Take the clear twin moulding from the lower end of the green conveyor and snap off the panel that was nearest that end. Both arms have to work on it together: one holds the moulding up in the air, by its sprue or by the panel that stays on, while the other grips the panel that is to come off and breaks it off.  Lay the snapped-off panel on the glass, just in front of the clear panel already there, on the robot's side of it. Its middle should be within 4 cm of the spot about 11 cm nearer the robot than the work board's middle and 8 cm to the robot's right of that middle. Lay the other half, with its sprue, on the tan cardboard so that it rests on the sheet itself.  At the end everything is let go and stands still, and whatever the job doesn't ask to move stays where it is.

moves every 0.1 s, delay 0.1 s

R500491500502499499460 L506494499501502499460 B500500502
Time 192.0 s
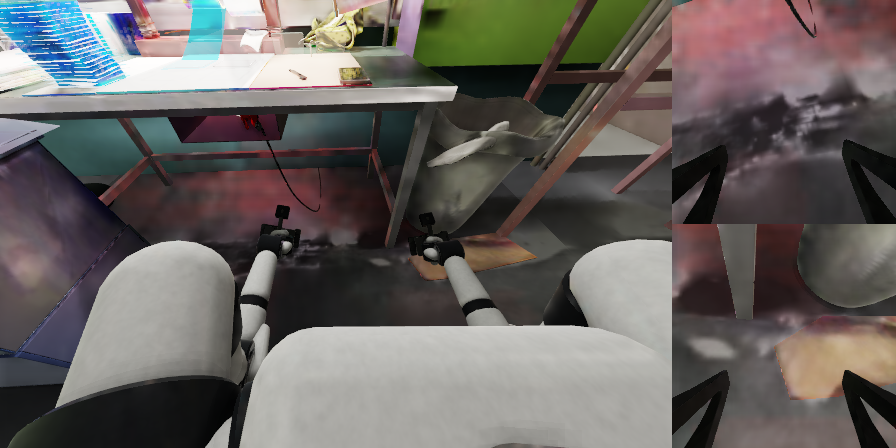C547 R582662382511569572597479506089e575604266 L447655386490565576598519496089e454604267

R501482500503498499460 L514490497501505498460
R502467499506495498460 L523479496502509496469
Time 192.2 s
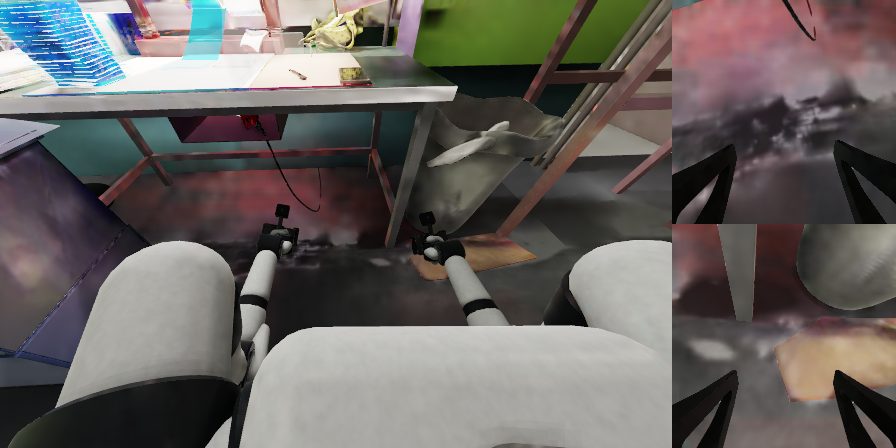C547 R582658383511567574597477506055e576604265 L448650387492562578598519495055e454604266

R503460496507494497474 L531477491501512495489
R503447494509492496490 L542467489502516493500
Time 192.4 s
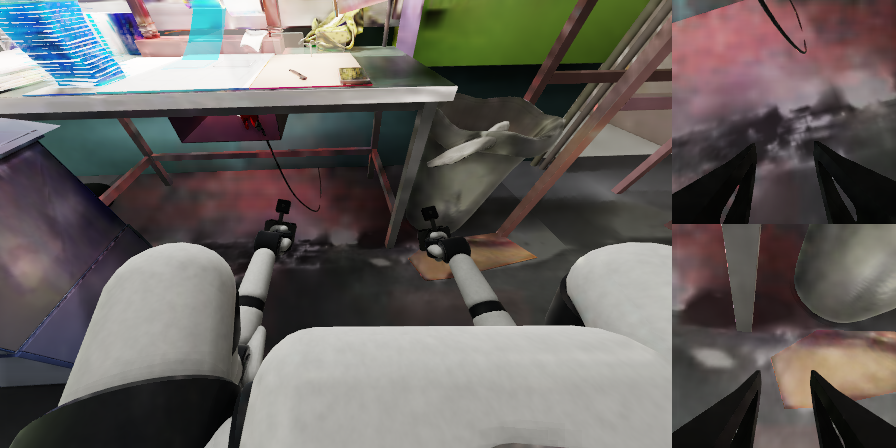C547 R582649383508562578596475509030e579604262 L453645386500560580598516488044e452604264

R504437494511490496500 L548460488503518492500
R505429494513489495500 L551454487504519492500
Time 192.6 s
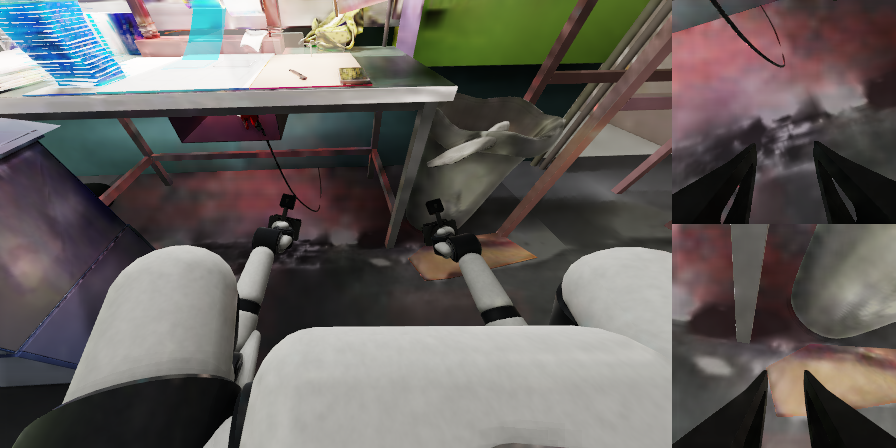C547 R583635382504555584595472513028e584603258 L463635385513557581597511477044e449604262

R505429494513489494500 L553454486504520491500
R502429494512489495500 L554453486504521491500
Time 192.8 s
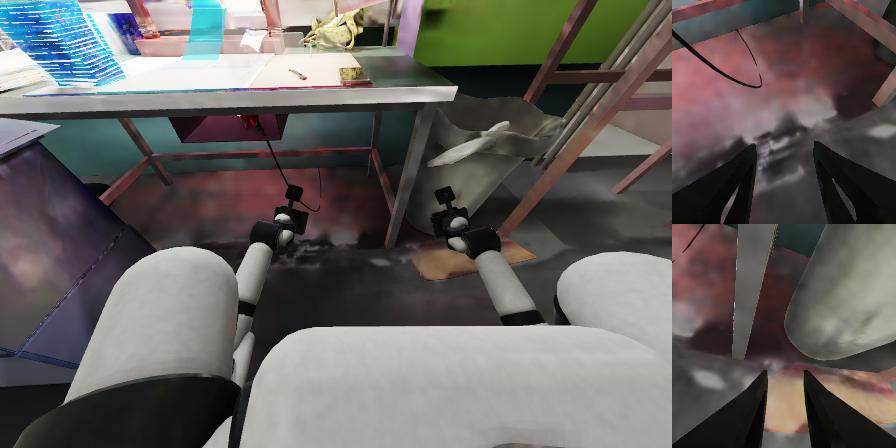C547 R584620381500546589593467517028e589601254 L473624383528552581593506464044e446603261

R500428495513489495500 L554453487504521491500
R500426495514489494500 L554450488505521492500
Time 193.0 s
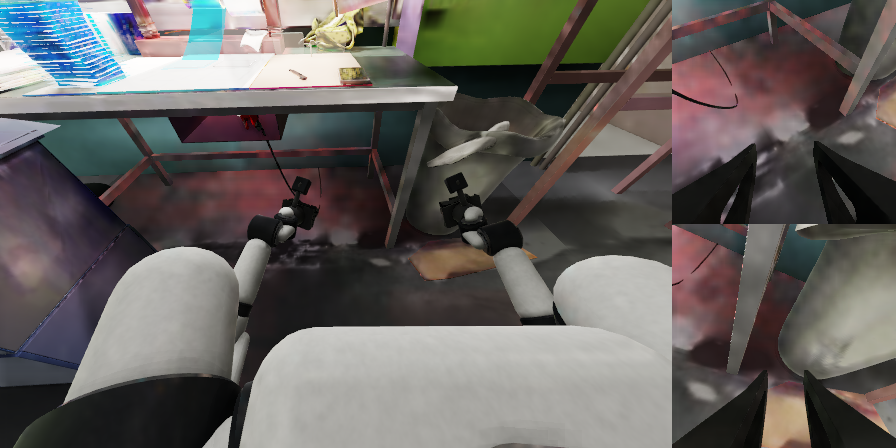C547 R585604380495537593590462520028e593599252 L484615380542548577587501451044e444602261

R500428495513488495500 L553445489506521492500
R500428495513488495500 L554446488505521491500
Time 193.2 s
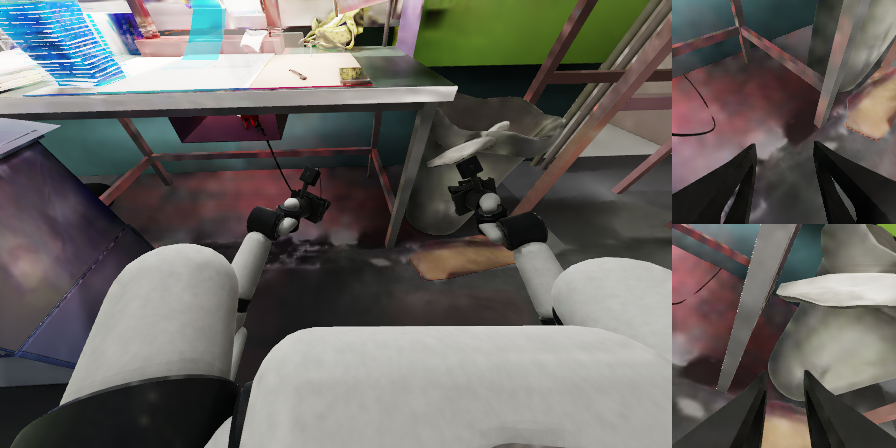C547 R586588380489528595587457523028e596597251 L494604379556541572579499439044e443600264

R500426496513489495500 L553447488505520491500
R498425496513488495500 L554446489505520491500
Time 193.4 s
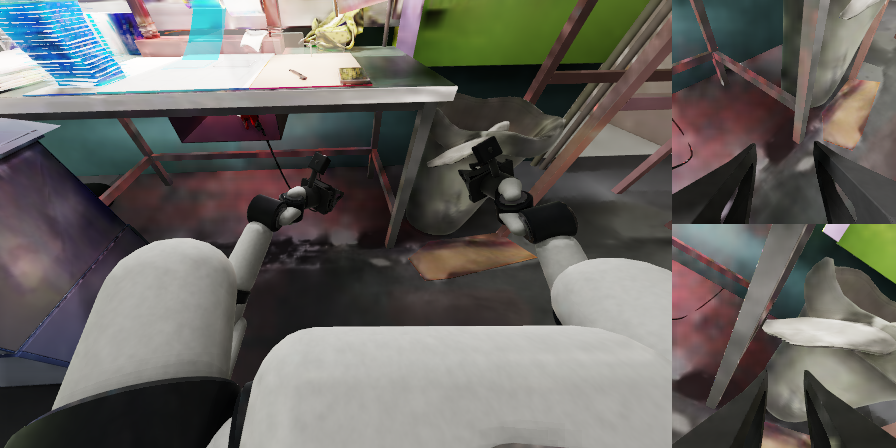C547 R586574379483520596584452525028e599595251 L504594377567535565570497429044e443598268

R499421497514488494500 L555444489506521491500
R499420497515489494500e515481515 L554442489506521491500
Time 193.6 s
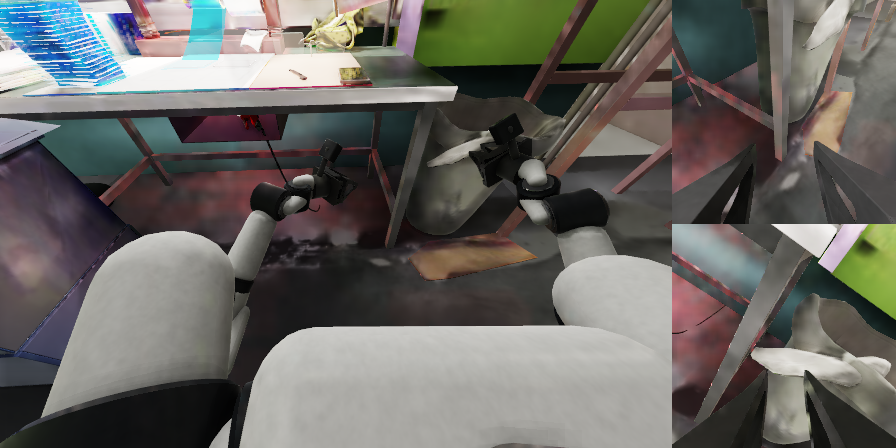C547 R587558378476511596580446527028e601592253 L515582374578528556559496419044e444596273

R498422497515489495500e515479518 L553444489506521491500e509481533
R501425497513489494500 L552446489506520491500e512480533
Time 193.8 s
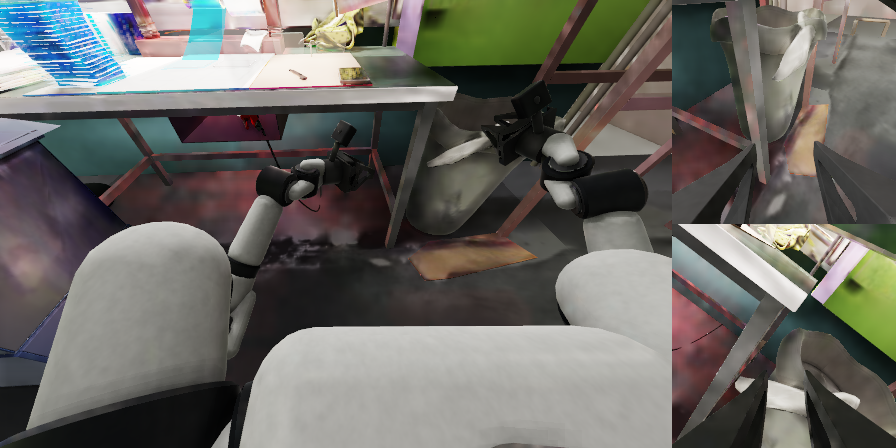C547 R586542377468501595576441526028e604589257 L525571372587520545547496412044e446592279

R502427497513490495500 L550447489506519491500
R502434497512492495500 L543455490505516493500
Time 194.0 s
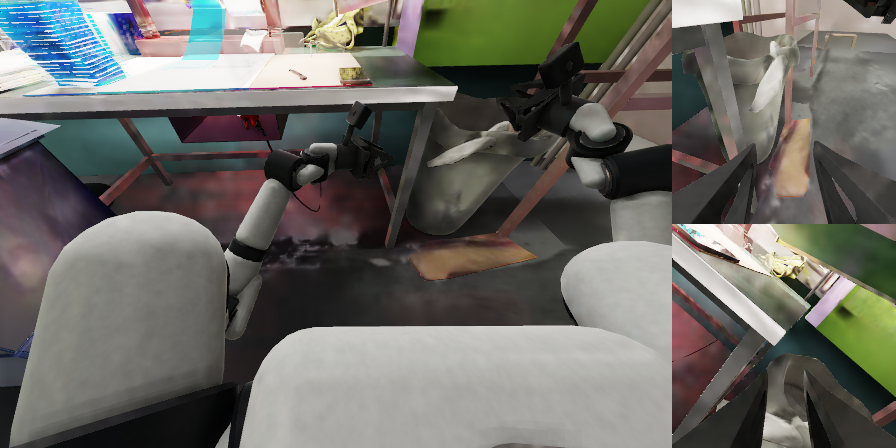C547 R587527377461494592572436526028e606585261 L534561371593513534535498406044e448589285

R501445498510492496500 L537462491504514494500
R501461498507494497500 L526473493503511496500
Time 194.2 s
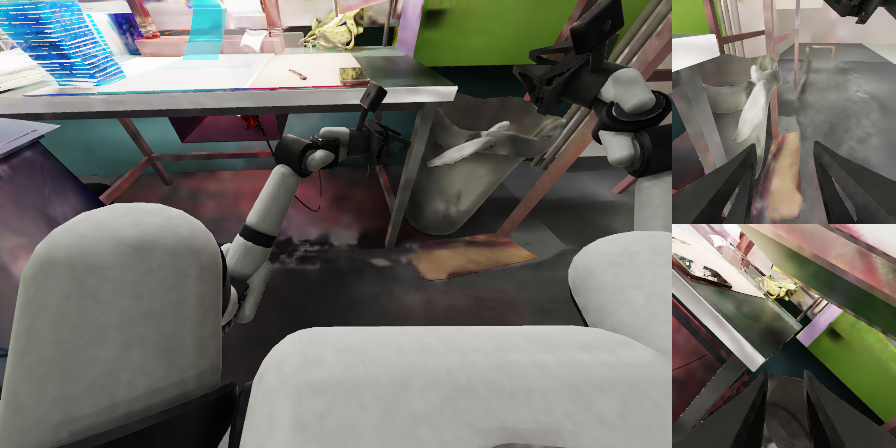C547 R587516376456489589569432525028e607581265 L541553370596508526526500403044e452586290

R501472498505496498500 L520481494502508497500
R499486499502498499500 L512492495500505498500
